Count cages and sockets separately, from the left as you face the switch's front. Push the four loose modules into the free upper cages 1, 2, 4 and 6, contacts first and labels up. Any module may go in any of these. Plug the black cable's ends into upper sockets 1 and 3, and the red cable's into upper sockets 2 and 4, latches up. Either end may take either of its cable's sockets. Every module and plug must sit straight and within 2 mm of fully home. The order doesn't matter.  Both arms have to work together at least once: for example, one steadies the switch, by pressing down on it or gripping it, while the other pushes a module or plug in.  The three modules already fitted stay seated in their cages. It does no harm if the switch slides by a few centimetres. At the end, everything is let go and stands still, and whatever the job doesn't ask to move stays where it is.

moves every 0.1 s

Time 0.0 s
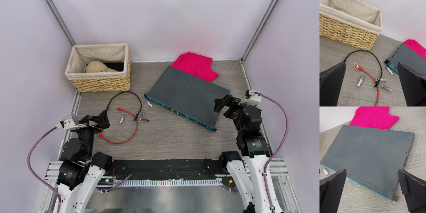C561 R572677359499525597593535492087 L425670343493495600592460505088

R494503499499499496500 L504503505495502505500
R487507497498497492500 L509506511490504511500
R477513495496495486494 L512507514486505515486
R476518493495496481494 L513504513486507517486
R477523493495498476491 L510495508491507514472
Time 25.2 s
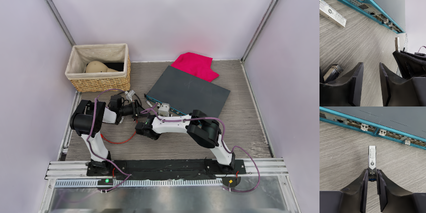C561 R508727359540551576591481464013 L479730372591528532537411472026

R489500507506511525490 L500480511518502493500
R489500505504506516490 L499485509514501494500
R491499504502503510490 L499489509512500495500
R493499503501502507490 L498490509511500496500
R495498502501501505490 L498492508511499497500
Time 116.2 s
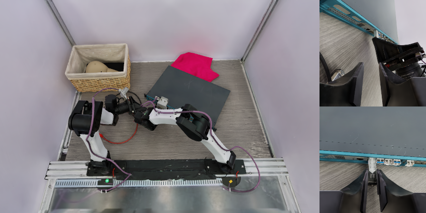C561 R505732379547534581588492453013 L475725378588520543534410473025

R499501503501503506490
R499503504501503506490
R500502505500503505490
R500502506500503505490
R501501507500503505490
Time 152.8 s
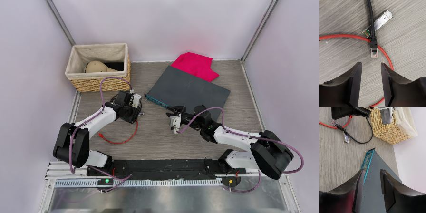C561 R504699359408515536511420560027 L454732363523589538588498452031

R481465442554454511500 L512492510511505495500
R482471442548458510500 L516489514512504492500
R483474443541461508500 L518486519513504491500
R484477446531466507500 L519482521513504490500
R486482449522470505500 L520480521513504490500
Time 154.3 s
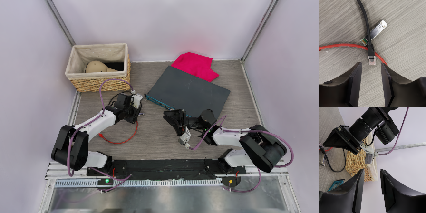C561 R500690347400495502505401514027 L457732366529584546585499448031

R498501491499495500500 L500498502
R499501495499497499500 L500498501
R500501498
hold
R500503502
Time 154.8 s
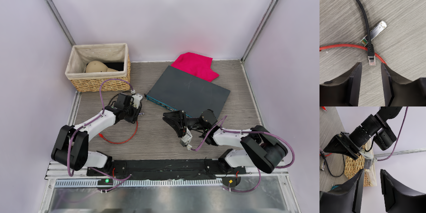C561 R499689344400495497505401513027 L457731366530583546585498448031

R500505503497501499500
R500505503
R500504503
R500504503 L499502499
R500503503 L499502499
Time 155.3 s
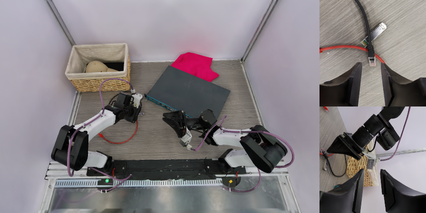C561 R499691344400496497504401515027 L458731367530583547585499448031

R500501502 L499501499
L499502499
L499502499
R500498501
R500498501 L498510497500493501486
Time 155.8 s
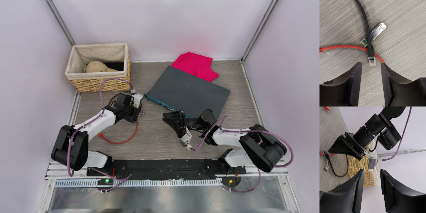C561 R499691344400496497504401516027 L458731367530583547585499448030

L498518495500486500486
L498522495499487500490
L495525495499489500500
L494522498499493500500
L495519499500495500500
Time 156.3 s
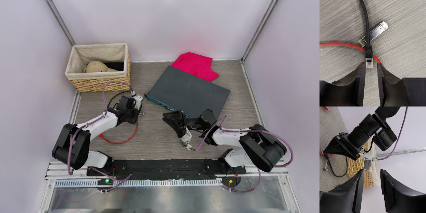C561 R499691344400495497504401516027 L458735366525583549590499456018

L496517498500497500500
L496516497
L496517496
L496517496
L496516496
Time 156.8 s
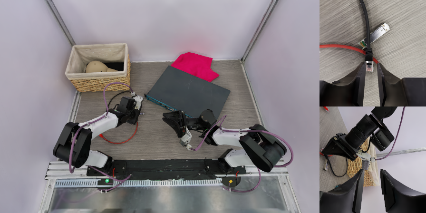C561 R499691344400495497504401516027 L458737366525583550590499456018

L496514496
L496513495
L496513495
L496513495
L496511495
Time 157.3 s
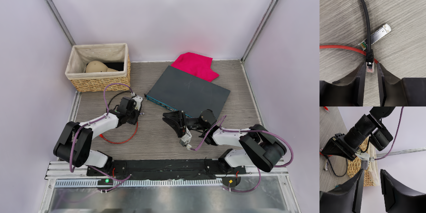C561 R499691344400495497504401516027 L458738367525582551590499457018

L496510494497499501500
L497509494497499501500
L497507494497499501500
L497507494497499501500
L496507494497500501500
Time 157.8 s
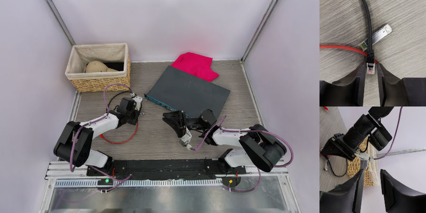C561 R499691344400495497504401516027 L458738367525582552591499458018

L496507494497500502500
L497507494497500502500
L497507494497500502500
L496507494497500502500
L496507494497500502500
L496507494497500502500
L496507494497500502500
L496505494497500502500
L496504494497500502500
L496504494497500502500
L496504494497500502500
L496504494497500502494
L496504494497500502494
L496504494497500502492
L495504494497500503495
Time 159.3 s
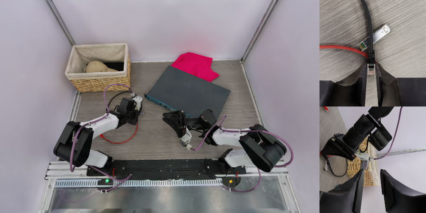C561 R499691344400495497504401516027 L459738367526582552591497458013

L494504495497500503487
L494504495497500503487
L495504495497500503488
L496504494497501503490
L496504494498501503490
L495504495498500503490
L495504495498500502490
L495503496498500502490
L496503496
L497503496
L497503496
L497503496
L497503496
L497503496
L497503496
L497503496
L497503496
L497503496
R501499499502500500500 L497495496
R501498499503499500500 L497488496
R502497498505499500500 L498473495
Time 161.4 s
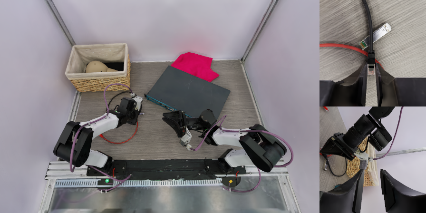C561 R499691345400495497504401514027 L458738365524584550591499459012

R502495497507498501500 L500459496499501500490
R503494496508497501500 L507440499499503495490
R504493496509497501500 L515424505501504490490
R504492495510496502500 L523412506500506485490
R504491494511496502500 L527408502498507481490
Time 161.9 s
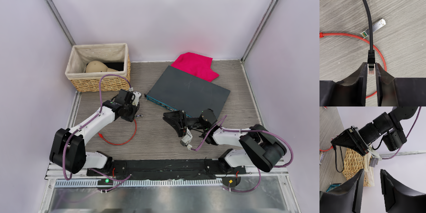C561 R500690345400495496504400508027 L457721362522589540591496458012

R504489493511495503500 L529408497496508479490
R504489493511495503500 L529409492494509478490
R504489493511496503500 L530411488493510478490
R503489493511496502500 L531414487491510478490
R503490493512496502500 L536421481487513474490
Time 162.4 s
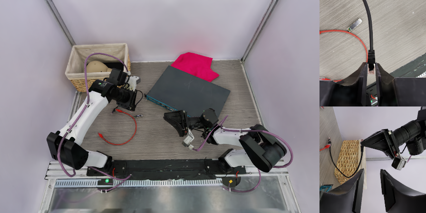C561 R501688344400494492506400498027 L463691360539588528586477454012

R504489494512496502500 L541425476483515469490
R505489494511496502500 L546443470479517464490
R505489494511496503500 L550457466477519460490
R504489493511495503500 L553474464476520457490
R504489492512495503500 L555482466476520455490
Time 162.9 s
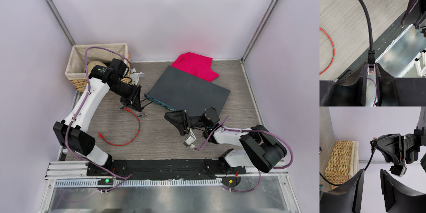C561 R502685343401493488508401488027 L475681350565576493567438458012

R504490493511496502500 L555489469477519453490
R504491494511496502500 L555493471477518453490
R504492494510496502500 L549488480484515456490
R503492494508497502500 L543482486490512459490
R503494495506497501500 L531475496498507466490
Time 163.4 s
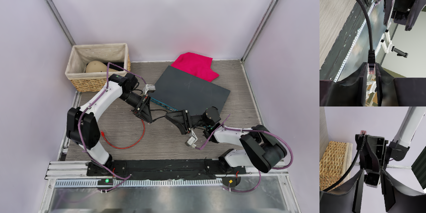C561 R502683342401493484510403479027 L488688339581543461538410478012

R502496496505498501500 L522473501503504473490
R502496496504499501500 L516473504506502478490
R502497497503499501500 L513476504506501481490
R502497497 L512477504506501483490
R502497497 L511478503505501484490
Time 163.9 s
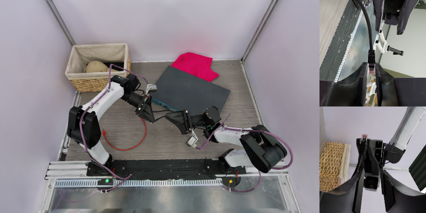C561 R503683341402493483511403477027 L490686339585535460529407478012

R501498497 L510479502505501485490
R501499498 L508481501504501488490
L505484500503501490490
L503487499502500493490
R500503500 L501490499501500496490
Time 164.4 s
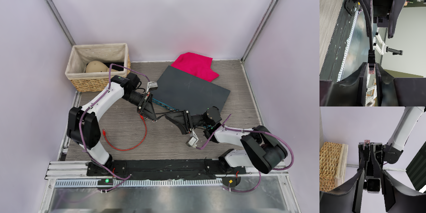C561 R503682341402492482512404475027 L492682340588527461518405474012

R500503500 L500494499
R500503500
R500503500
R500503500 L499502500
R500503500 L499502500
R500503500 L499502500
R500503500 L499502500
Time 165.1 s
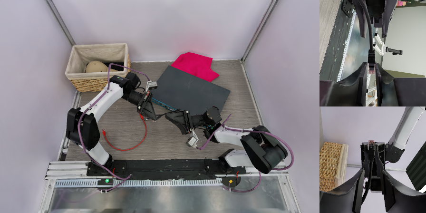C561 R503682341402492482512404475027 L493681339588526461516405474012

R500502500 L499502501
L500502501
L500502501
L500502502
L500502502
R493500504501499500500 L500502502
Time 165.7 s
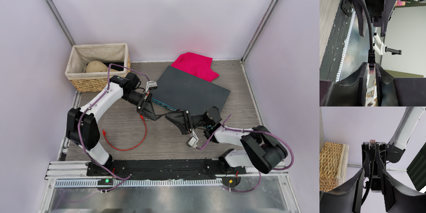C561 R503682341402493482512404475027 L492681339588526461516405474012

R487499507503498501500 L500502502
R483497510504498501505 L500502502
R480491511506498503505 L500502502
R482484510507498504500 L500501502
R483484510506499504500 L500501501
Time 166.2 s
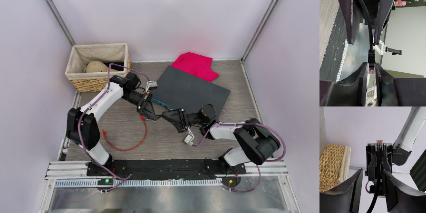C561 R498684344402494480511403476031 L492681339588526461517405474012

R488485509505500503488
R491487506505500503488
R495489504504500502484
R496491503503500502492
R496492503503500502490
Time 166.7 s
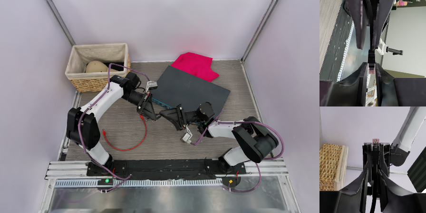C561 R496682345402493480512404474012 L492681340588528461518405474012

R497493502503500502494
R497493502503500502489
R497495502502500501493 L501498499
R498497502 L501498499
R498497502 L501498499
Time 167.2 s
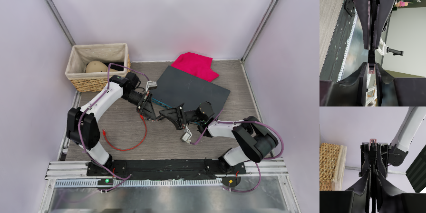C561 R496681345402493479513405473004 L492682340588528462519405474012

R498497501 L502498498
R499497501 L502498498
R499497500 L502498498
R499497500 L502498498
R499497500 L502498498
R499497500 L502498498
R499497500 L502498498
R499497500 L502498498
R499497500 L502498498
R499497500 L502498498
R499497500 L502498498
R499497500 L502498498500501498514
R499498500 L502498498500501498514
R499498500 L502498498500501498513
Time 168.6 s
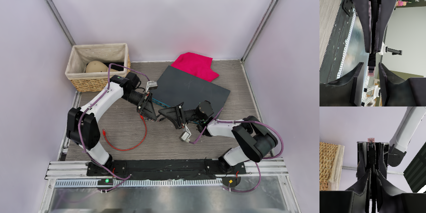C561 R495679346403492479514405471004 L493681339588526460517405475024

R502503499
R503506499 L498502503
R503505499 L498503503
R503505499 L498503503
R502505499 L494502501
R502505498 L489501500
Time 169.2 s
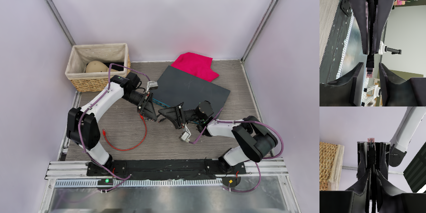C561 R495680346402492479514405471004 L493681339588526460516405474024

R501504498 L480499499
R501502498 L473497498
R501502499493502498497 L478497498
R501504499486504496497 L486496496
R503506500473507493497 L493497494
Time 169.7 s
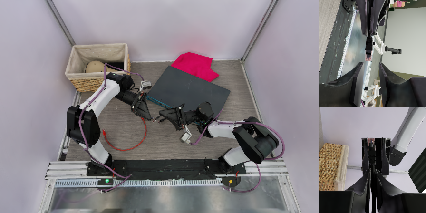C561 R496682345402493482511403477004 L486680340589525462516405475024

R503506502464511491497 L496497496
R503509503457512489497 L497498498
R503515505452514487497 L498498499
R503521507449515486497
R503524507448516485497
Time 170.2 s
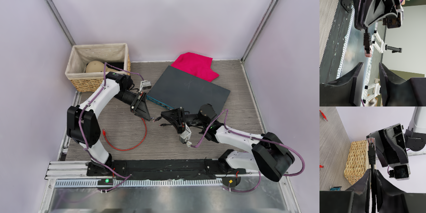C561 R498684344400501496499402522004 L486679339588525461515405474024

R503520507448517486497 L499502499
R504515506450518487497 L499502500
R507513504451520488497 L499502500
R508514501452521488497 L499502500
R511514498453522488497
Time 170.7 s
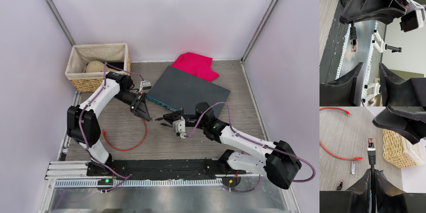C561 R500691345403520512495430572004 L485680339588526460516405474024

R512512497454524489497
R514511495455526489497
R515510493457528489497
R517510492459530489497
R519510491460532489497
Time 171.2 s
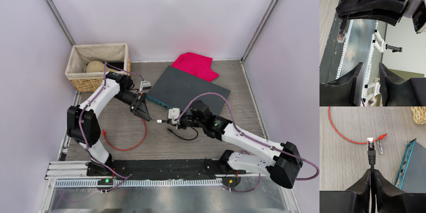C561 R505697342414545524512474596004 L485680339588526460516405474024

R515505494471525493497
R509501497482517496497
R503497500491509499497
R498492501496505501497
R494487503499503503497
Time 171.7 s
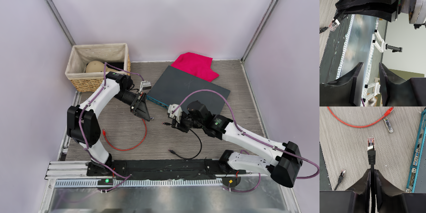C561 R509701340423557527528492596004 L485680339588526460516405474024

R493485503501502504497
R493485503502501505497
R495491502502500503497
R496494502
R497494502502499502497
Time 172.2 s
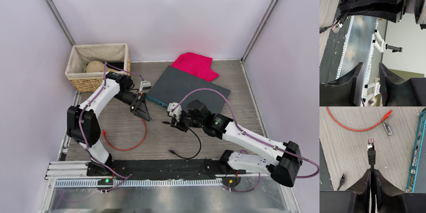C561 R508699340422556529530493595004 L485680339588526460516405474024

R497495502
R498497502
R499498501
hold
hold
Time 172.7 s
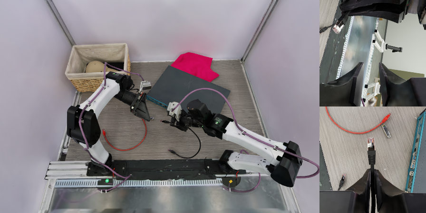C561 R508698341421554529530492595004 L485680339588526460516405474024

hold
R506505497491509497497
R513510493482519493497
R521516490474529490497
R528524487470536486497
R536531486470541484497
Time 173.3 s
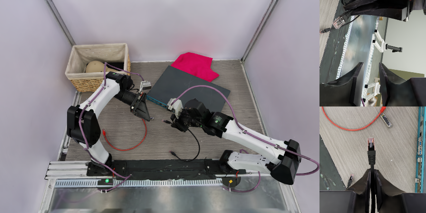C561 R510698339431563534549507587004 L485680339588526460516405474024

R540533486472545482497
R544532486477548482497
R547530487481550482497
R550529489488552483497
R554528492493554484497
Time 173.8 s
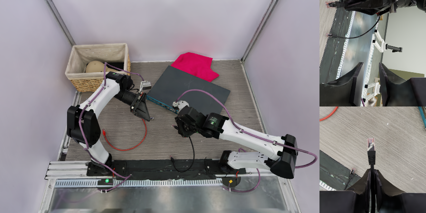C561 R520706334461581543586515549004 L485680339588526460516405474024

R556528495500555485497
R559529498506555486497
R562531501515553488497 L490500500501495501500
R566532503521551488497 L481500500502491502500
R567533509527550488497 L496514501502483503500
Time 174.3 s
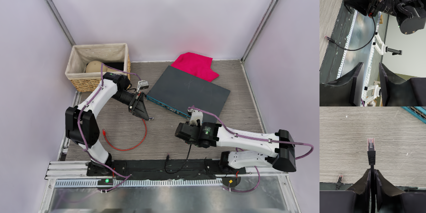C561 R532715331497580560600507496004 L482680340590527466519405475024

R566532515530549489497 L516528501501478503500
R556533524525541490497 L538540505501476502500
R546530529518531492497 L553542519502474501500
R534517527513520494497 L562550528501470500500
R526509523510512495497 L569554529501465499500
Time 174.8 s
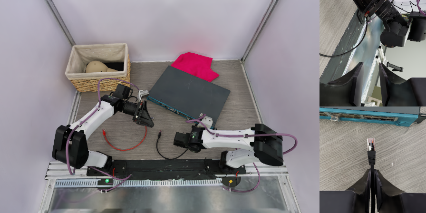C561 R543728337528569567589507456004 L489695337593533481530406483024

R520503513508505493497 L574551529502462498500
R521501507506502491497 L577547530505458496500
R523501504504501489497 L579544533506456494500
R524500503504501489497 L579544535505454492500
R525500502504501488497 L568535535505458491500
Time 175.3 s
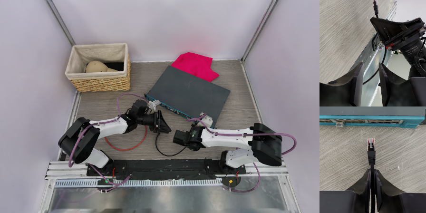C561 R542728339527568568588511454004 L511718338591542506542409494024

R525500501504501488497 L554520535506462490500
R524500501503501489497 L533496534508471488500
R519499500502501491497 L516479532509479488500
R512498500501500494497 L506476525509486489500
R506498500501500497497 L503483515506491493500
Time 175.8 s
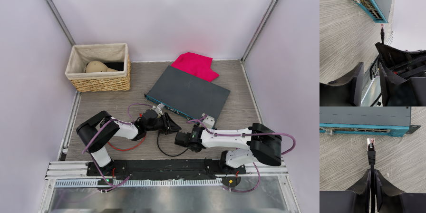C561 R548728340534563570588504454004 L521723345588537528538408501024

R503499500 L502488509505494495500
L501491506504495496500
L500493505504497497500
L500494503503498497500
L501495501
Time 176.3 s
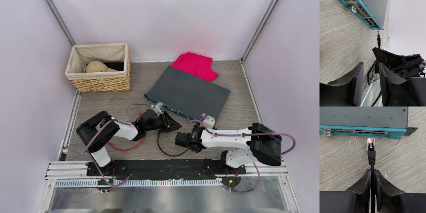C561 R548728340535562570589503454004 L521721347588533534535406500024

L501497499
hold
L500501498
L500501498
L500501498
L500501498
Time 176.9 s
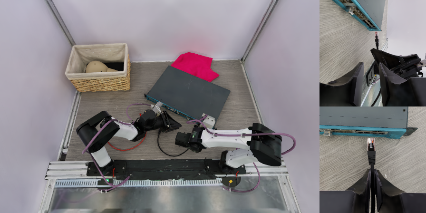C561 R548728340535562570588503454004 L521720348588531535534406499024

L500501498
L500501498
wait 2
R500503500500503495497
R501504500501506489497
R502506502501506489497
R501504505502504493497
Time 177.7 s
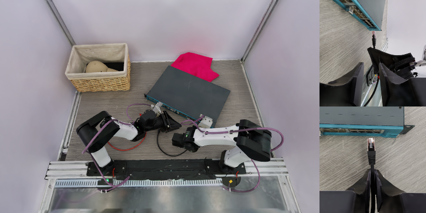C561 R550731340543561567586495449004 L522720347588531535534406499024

R501501507504502498497
R501501509504500500497
R501503509503500500497
R502504508
R501503507
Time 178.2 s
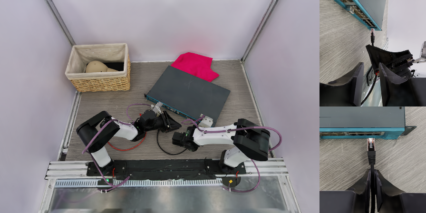C561 R550733341544560567585497447004 L521720347588532535534406499024

R500501507502498498497
R501501506502498497497
R501500506502498497497
R501500505502498497497
R502499504501498497497
